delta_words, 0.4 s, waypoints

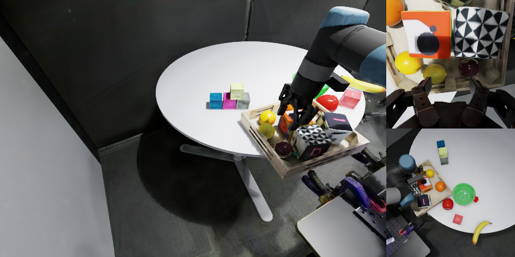R 266 428 437, -17 99 -3, 16 -1 -99, 64. Camera 548, -6 71 70, 100 8 0

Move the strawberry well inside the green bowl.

R right 64 up 5 away 183 tipnear 3 ccw 19
